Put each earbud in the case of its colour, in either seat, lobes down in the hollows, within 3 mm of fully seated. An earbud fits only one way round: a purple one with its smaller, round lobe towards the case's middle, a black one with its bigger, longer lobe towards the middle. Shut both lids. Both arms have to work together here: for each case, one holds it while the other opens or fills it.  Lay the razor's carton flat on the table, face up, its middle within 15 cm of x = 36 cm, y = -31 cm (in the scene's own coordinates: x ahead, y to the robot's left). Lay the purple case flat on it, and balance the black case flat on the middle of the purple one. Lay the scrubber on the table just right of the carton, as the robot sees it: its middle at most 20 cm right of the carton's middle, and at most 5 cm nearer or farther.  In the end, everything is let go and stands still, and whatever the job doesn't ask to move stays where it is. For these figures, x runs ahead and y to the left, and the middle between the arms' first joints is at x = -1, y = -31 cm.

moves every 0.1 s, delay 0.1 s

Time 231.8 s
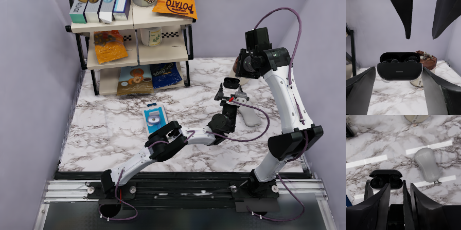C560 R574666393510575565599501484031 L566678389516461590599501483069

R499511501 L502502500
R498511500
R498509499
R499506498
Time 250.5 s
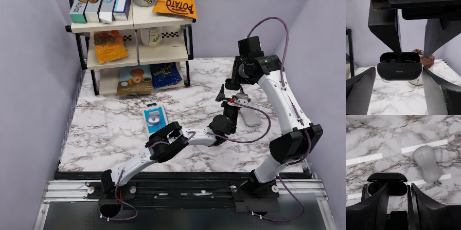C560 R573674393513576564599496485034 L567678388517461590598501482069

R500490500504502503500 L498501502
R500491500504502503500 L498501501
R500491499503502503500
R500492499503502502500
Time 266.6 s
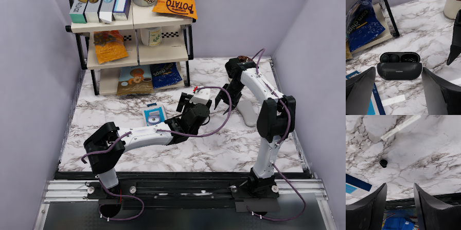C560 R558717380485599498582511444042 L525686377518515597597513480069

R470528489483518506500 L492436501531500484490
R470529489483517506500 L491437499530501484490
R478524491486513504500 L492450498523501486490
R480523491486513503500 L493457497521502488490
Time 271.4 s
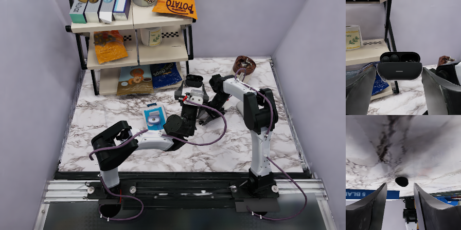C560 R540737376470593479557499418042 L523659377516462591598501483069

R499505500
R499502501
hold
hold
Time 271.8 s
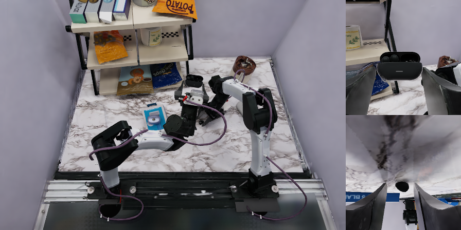C560 R540739376470593479557500418042 L523659377516462591598501483069

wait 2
R500500500500500500495
R501500500500500500495
R501500500500500500492
R500500500500500500492
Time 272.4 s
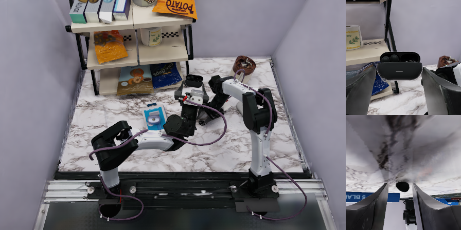C560 R540739376470593479557500418036 L523659377516462591598501483069

R501500500500500500492
R501500500500500500492
R500500500500500500492
R500500500500500500492
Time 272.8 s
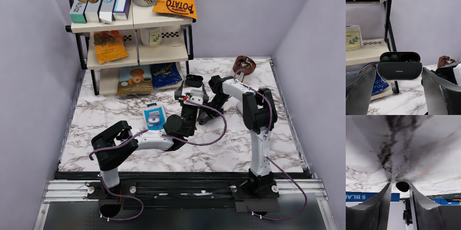C560 R540739376470593479557500418025 L523659377516462591598501483069

R500500500500500500492
R500500500500500500492
R500500500500500500492
R500500500500500500495
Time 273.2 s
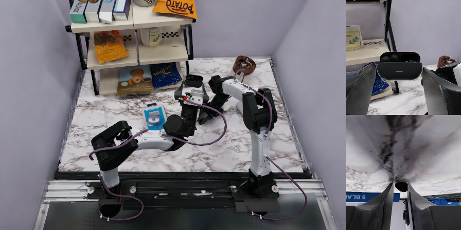C560 R540739376470593479557500418020 L523659377516462591598501483069

R500500500500500500495
R500500500500500500506
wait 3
R500494500
R500488500
R501476499
R500465499
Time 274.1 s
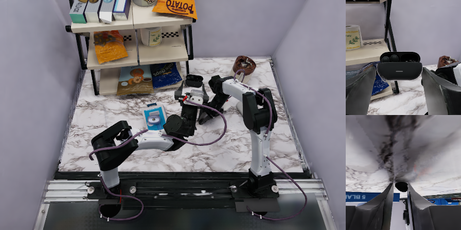C560 R540739375471593478557499418020 L523659377516462591598501483069

R505460502506499496500
R509457505513499492500
R516461504519498487500
R521465503523497483500
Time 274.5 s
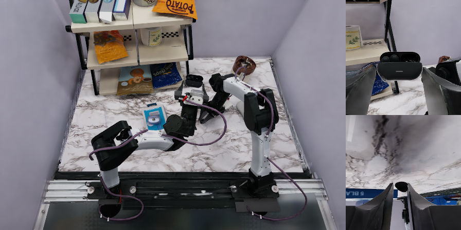C560 R542732375476595482558500419020 L523659377516462591598501483069

R527476501524498480500
R531485504525498479500
R533491509526499479500
R534491514528498479500
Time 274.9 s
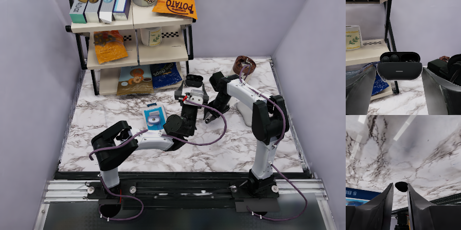C560 R548728371494600498562502421020 L523659377516462591598501483069

R533490518529498479500
R532489522530498479500
R531487526531498478500
R531486528531497478500
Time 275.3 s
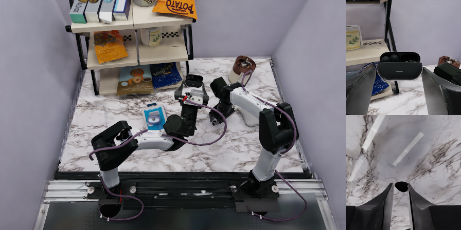C560 R557729371513598517564505424020 L523659377516462591598501483069

R529484532531497477500
R528482534530497477500
R525480538530497476500
R523479539530497476500
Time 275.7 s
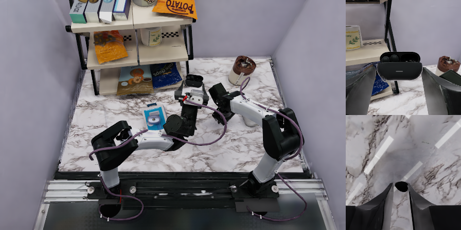C560 R564730375530588537569507428020 L523659377516462591598501483069

R520477540531498476500
R518475540531498475500
R514473540531499475500
R512474540530500475500
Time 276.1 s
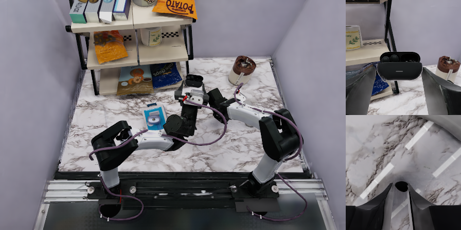C560 R568730382544571555573507433020 L523659377516462591598501483069

R508479537529501474500
R506484534528502473500
R502486528527503473500
R498483525528505474500
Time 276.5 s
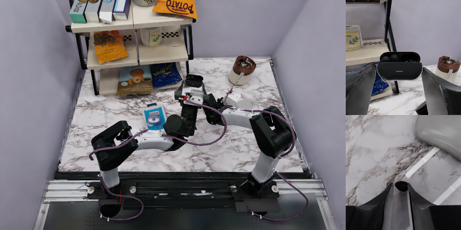C560 R568732389555547569577502437020 L523659377516462591598501483069

R495480520527507476500
R493479514526510478500
R497481509521510485500
R502484506516509491500
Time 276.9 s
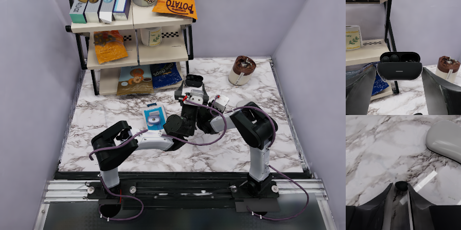C560 R564734393562522575578496437020 L523659377516462591598501483069

R506486504512508496500
R506487502509507498500
R506492501506506498500
R506495500505505498500
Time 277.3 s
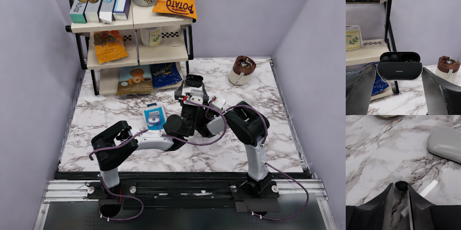C560 R564733394565516575576499435020 L523659377516462591598501483069

R506497500504505498500
R506498499504505498500
R506499499503505498500
R506498499503504498500
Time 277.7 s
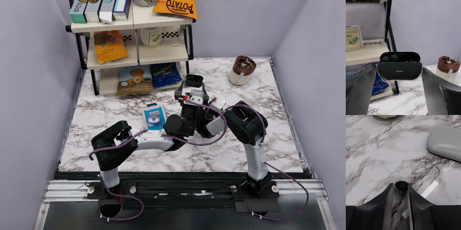C560 R564734394566514574575500434020 L523659377516462591598501483069

R505498499502503498500
R505498499501503498500
R505499499500503497500
R505498499500503497514
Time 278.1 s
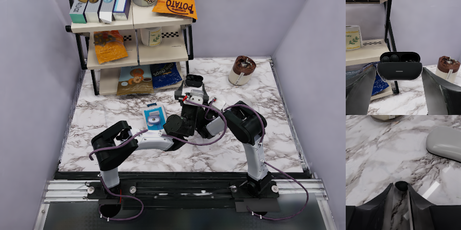C560 R564734394566513574574501433020 L523659377516462591598501483069

R504498499500503497514
R504498499500502498511
R503495499
R502494500
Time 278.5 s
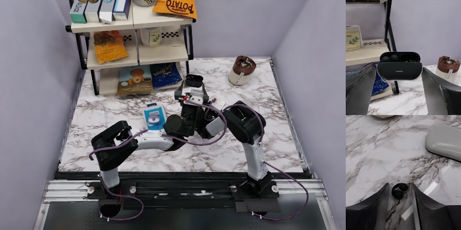C560 R564735394567513573574499433033 L523659377516462591598501483069

R501495500
R500495500
R500496501
R499496501
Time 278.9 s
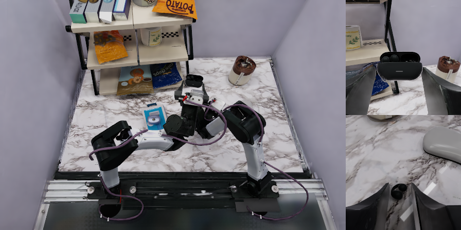C560 R565734393568512573573498432033 L523659377516462591598501483069

R499497501
R499497501
R499497501
R499497501
R499497501
R499497501
R499497501
R499497501
R499498501
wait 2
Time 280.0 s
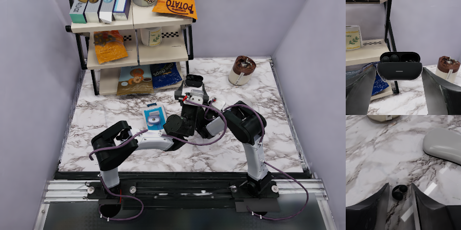C560 R565733394568512573573499432033 L523659377516462591598501483069

hold
R500497500
R499494500
R500488500
R500485500
R501479499
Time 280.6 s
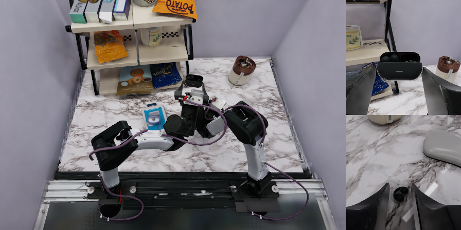C560 R565730394567512573573501432033 L523659377516462591598501483069

R500474499
R501476500495498498500
R501480501492496498500
R501489504487492499509
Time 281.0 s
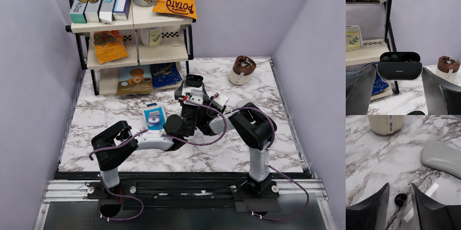C560 R565721393567512573573501432033 L523659377516462591598501483069

R500496505483489500509
R501502507479486501506
R499506507476484501500
R497510506474482502500
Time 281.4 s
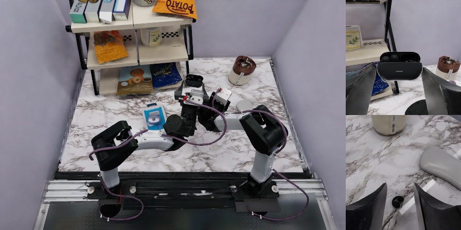C560 R567719394560523576579494439042 L523659377516462591598501483069

R495513505473481502500
R494514503472480502500
R493515502471480503500
R492513502471480503500
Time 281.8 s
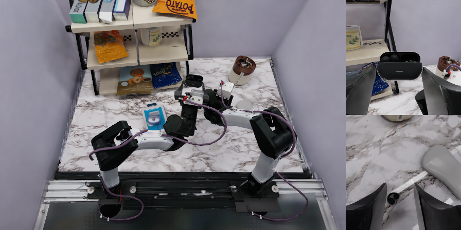C560 R568720396549542577587484454042 L523659377516462591598501483069

R490512501471480504500
R489511499471480504500
R488511496471479504500
R488513495470480504500
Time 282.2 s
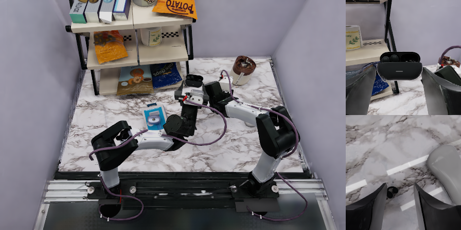C560 R566721397535561571594479472042 L523659377516462591598501483069

R489515494470480504500
R489518493469480504500
R489523491467480503500
R490525489466480503500
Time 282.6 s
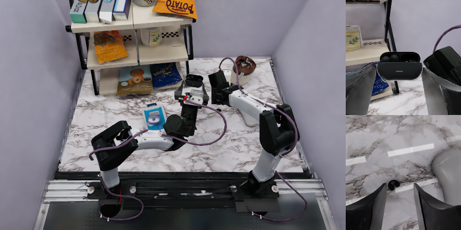C560 R564720398522577560597479491042 L523659377516462591598501483069

R490524488467480504500
R491523487467481504500
R492522486467481505500
R492523487467481505500
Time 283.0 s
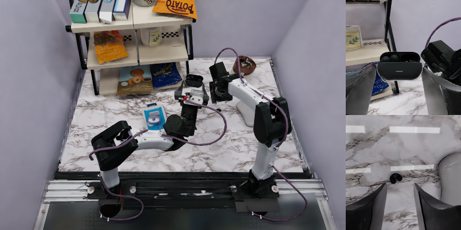C560 R562722399512590541598482511042 L523659377516462591598501483069

R494524485467481505500
R496522483473486504500
R497521482476487504500
R498520482477489504500
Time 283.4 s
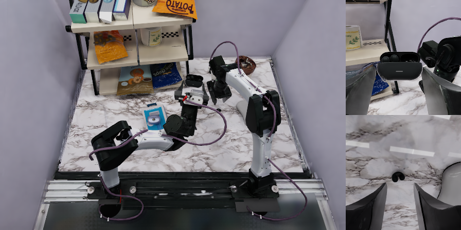C560 R562726398505597522596489527042 L523659377516462591598501483069

R497519488478488505500
R498518490481491504500
R499517487485494504500
R499513486488496503500
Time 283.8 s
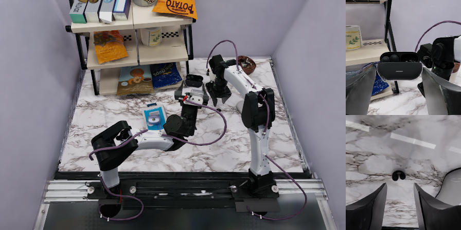C560 R562728398502599511593494535042 L523659377516462591598501483069

R498509489491497503500
R497509492493498503500
R497509494494499503500
R497509496495499502500
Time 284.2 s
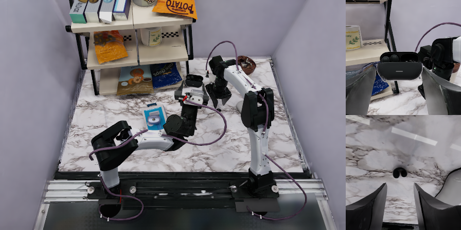C560 R561729397501600507593497537042 L523659377516462591598501483069

R499508497496500501500
R499505498
R500501499
hold
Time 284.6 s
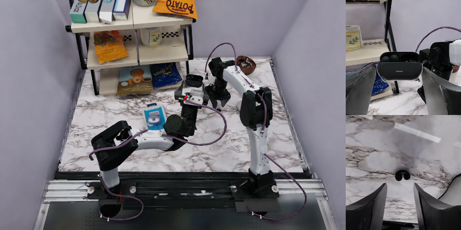C560 R561731396499600502593500538042 L523659377516462591598501483069

hold
R500498501
hold
hold
R500498501
hold
R500498501
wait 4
R503505499500501500500
R505510498500503500500
R505510498
R505514497
R502513498
R501514499
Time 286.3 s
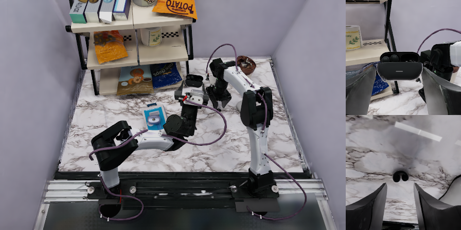C560 R562733395500600502593500537042 L523659377516462591598501483069

R500515498
R500516498
R500514498
R500513498
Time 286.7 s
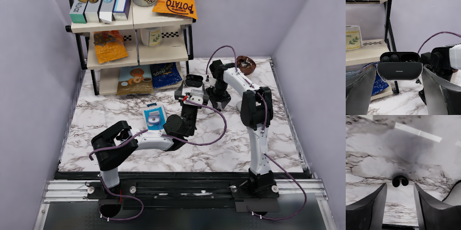C560 R562735395500600502593500537042 L523659377516462591598501483069

R500513498
R501512497
R501511497
R501510497
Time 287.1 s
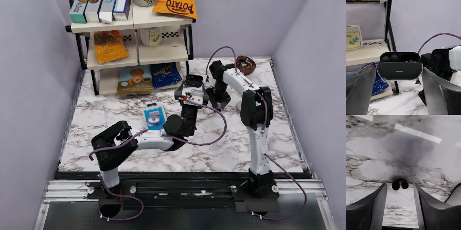C560 R562736396499600503593500537042 L523659377516462591598501483069

R501510497
R501510496
R501510496
R501508496
R500505499
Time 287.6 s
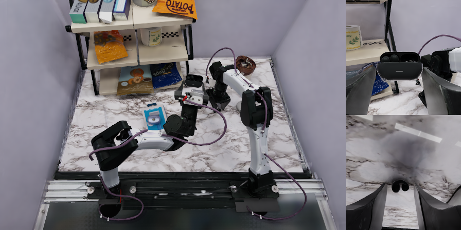C560 R562738395500600502593500536042 L523659377516462591598501483069

R500502500
hold
R501502499
hold
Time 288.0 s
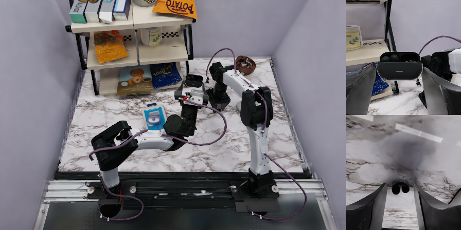C560 R562738395499600503594500535042 L523659377516462591598501483069

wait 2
R500501499500500500495
R500501499500500500495
R500501499500500500492
R500501499500500500492
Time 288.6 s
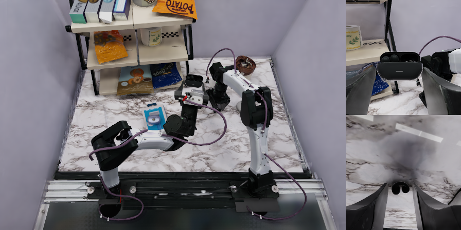C560 R562738395499600503594500535037 L523659377516462591598501483069

R500501499500500500492
R500501499500500500492
R500501499500500500492
R500501499500499500492
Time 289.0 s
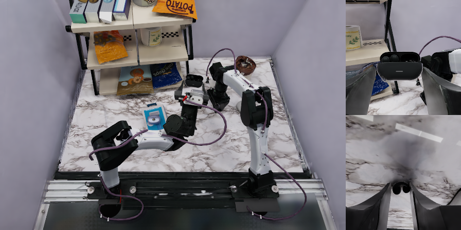C560 R562738395499600503594499535027 L523659377516462591598501483069

R500501500500499500492
R500501500500500500495
R500501500499500500495
R500501500499499500506
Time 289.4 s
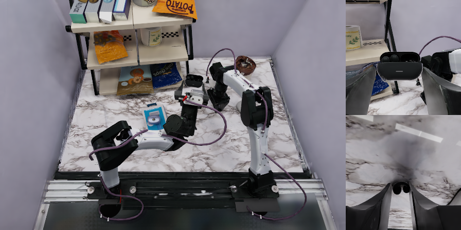C560 R562738395499600503594499535026 L523659377516462591598501483069

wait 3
R500495500 L504503499499500501490
R500488500 L509506497
R500477500 L516510495498500501490
R500466501 L522515494
R499454509506502501500 L527521494496499501490
R500447514510504502500 L526527496496499503490
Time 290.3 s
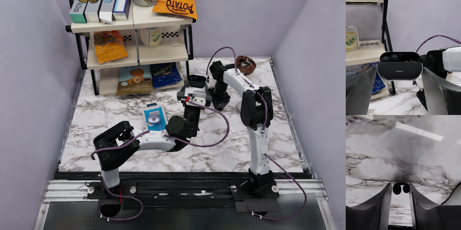C560 R562734395500600502594500535026 L528659375518461591598500481069

R500449514511505502500 L521524498496498502490
R500441518514507503500 L518521498497497501490
R500433521518509503500 L519519498497497501490
R500426524522510504500 L521521497497498501490
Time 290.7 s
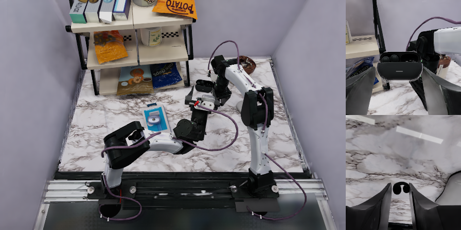C560 R562727399498600508595499531026 L534664374518463591598500481069

R500435518519508503500 L516519498497498502490
R501434518519508503500 L516520499497498502490
R501434518519509503500 L517520500497498502490
R502431519521510503500 L522522500497498501490
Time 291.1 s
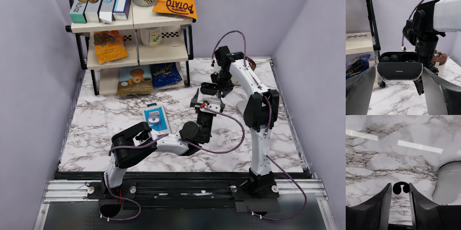C560 R562715404497598521597498525026 L539666373518464592598500481069

R502438514518508502500 L518521499497498502490
R503433511520509502500 L519523500497498503490
R503429510521509503500 L519522502498498502490
R502423509523510503500 L523521504498498502490
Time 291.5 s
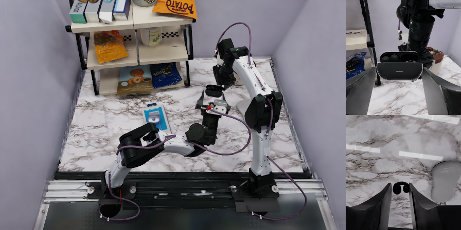C560 R562706408498595531598496518026 L545669373518465592598500481069

R501431508521508503500 L518521503498498502490
R500429504522509503500 L519522504498498503490
R500429498522510503500 L520521507499498503490
R499424497523511503500 L524520510499499502490
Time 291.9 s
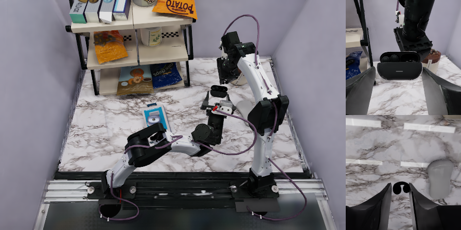C560 R564694409500590543599495510026 L550671374517464592598499482069

R498434498521509502500 L519521508499499503490
R496434492521509502500 L517522510499499504490
R497435487521509503500 L518520513499499504490
R498430482523511503500 L522520516499499504490
